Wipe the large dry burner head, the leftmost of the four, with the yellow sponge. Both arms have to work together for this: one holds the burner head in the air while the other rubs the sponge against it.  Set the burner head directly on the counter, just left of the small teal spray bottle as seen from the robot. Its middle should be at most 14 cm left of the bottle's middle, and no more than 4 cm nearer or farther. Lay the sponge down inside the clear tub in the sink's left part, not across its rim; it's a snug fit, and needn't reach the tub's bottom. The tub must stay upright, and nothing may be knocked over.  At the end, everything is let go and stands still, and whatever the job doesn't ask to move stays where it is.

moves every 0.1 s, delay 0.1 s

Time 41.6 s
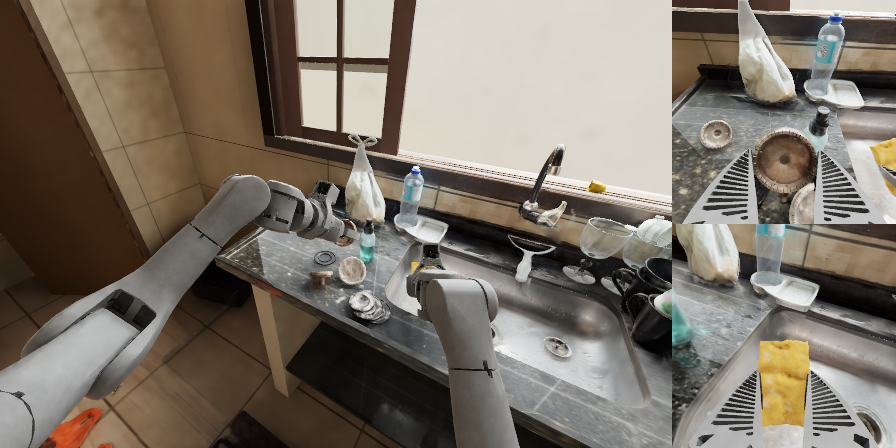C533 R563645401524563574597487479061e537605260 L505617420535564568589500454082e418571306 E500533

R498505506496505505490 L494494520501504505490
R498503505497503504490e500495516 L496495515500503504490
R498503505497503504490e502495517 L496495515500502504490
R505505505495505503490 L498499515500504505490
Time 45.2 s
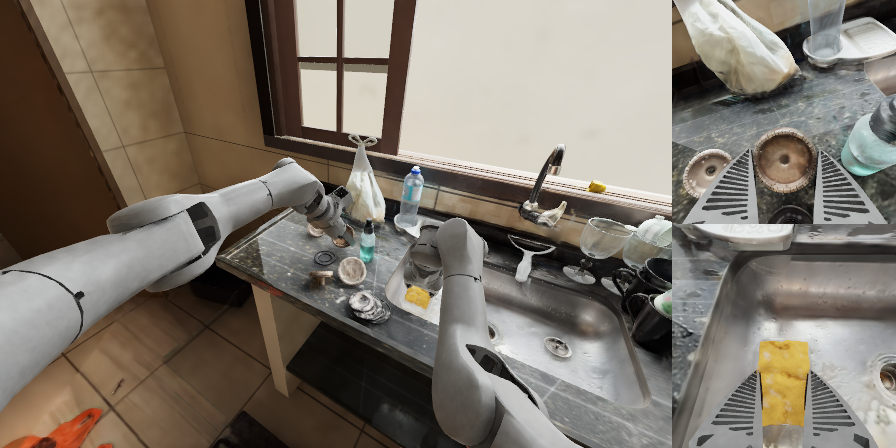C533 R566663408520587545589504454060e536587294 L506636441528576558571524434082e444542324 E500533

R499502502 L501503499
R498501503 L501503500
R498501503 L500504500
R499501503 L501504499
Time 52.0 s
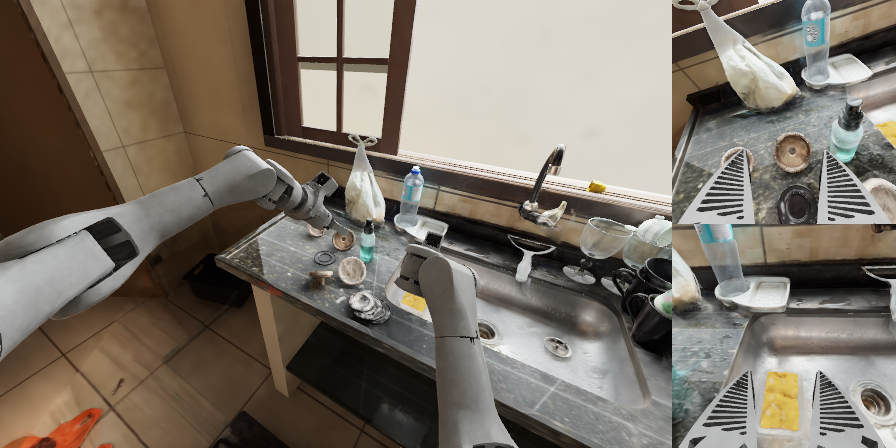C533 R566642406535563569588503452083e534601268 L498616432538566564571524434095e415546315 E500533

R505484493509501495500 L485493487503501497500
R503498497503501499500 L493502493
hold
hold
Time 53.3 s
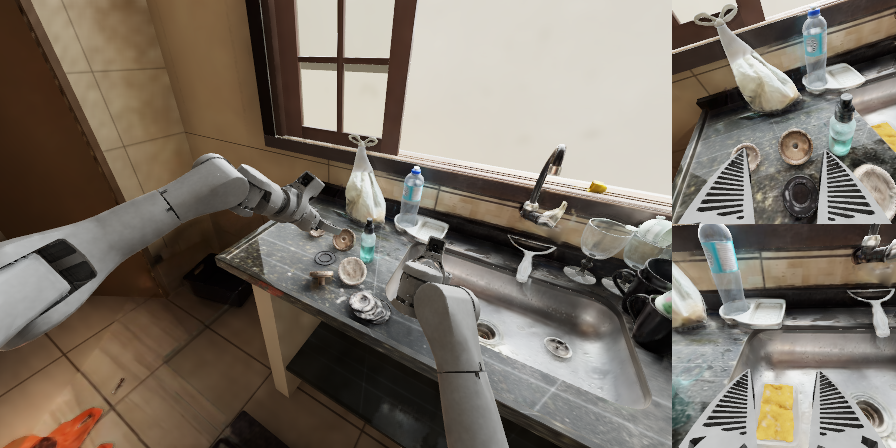C533 R568636403539554574587503451083e536605259 L493613428541562566571524434095e406549308 E500533

hold
hold
hold
hold
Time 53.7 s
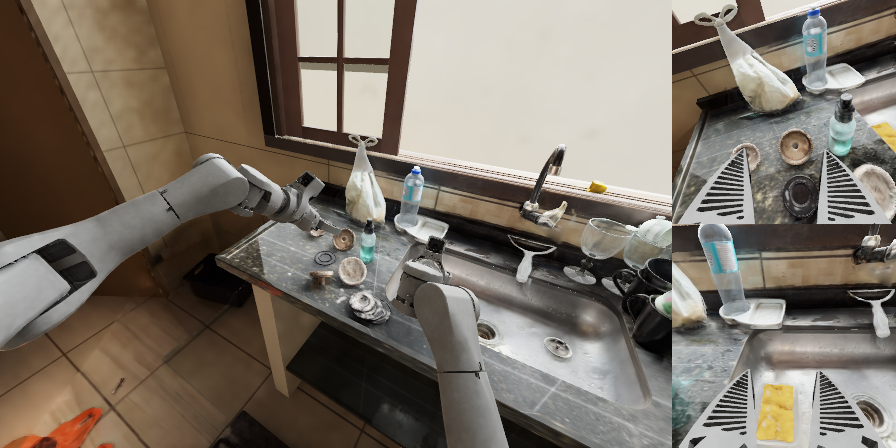C533 R568636404539554574587503451083e536605259 L493613428541562566571524434095e406549308 E500533

hold
hold
hold
hold
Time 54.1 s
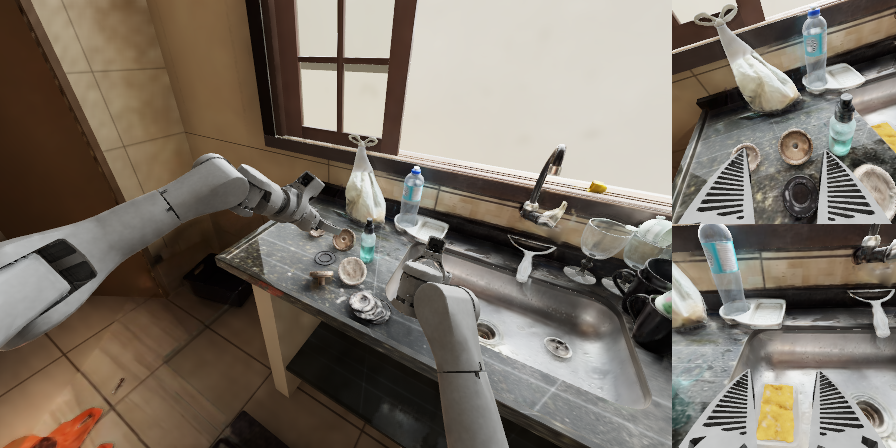C533 R568636404539554575587503451083e536605259 L493613428541562566571524434095e406549308 E500533

done
